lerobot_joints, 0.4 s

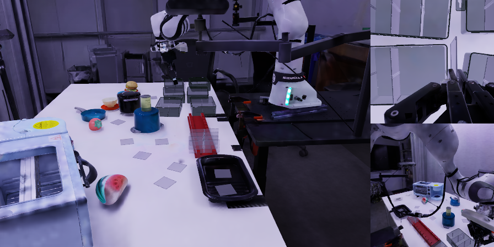R joints -19 27 -7 -117 -3 132 -22, 479 -249 121, -23 0 -97, 0 100 0, 7. Camera 500 1313 534, -4 -92 -38, -100 5 0
{"j1.pos": -19.0, "j2.pos": 26.8, "j3.pos": -6.6, "j4.pos": -116.8, "j5.pos": -3.2, "j6.pos": 132.3, "j7.pos": -22.4, "grip.pos": 8}

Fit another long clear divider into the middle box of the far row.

{"j1.pos": -23.3, "j2.pos": 34.3, "j3.pos": -6.4, "j4.pos": -107.2, "j5.pos": -2.5, "j6.pos": 131.5, "j7.pos": -28.3, "grip.pos": 0}
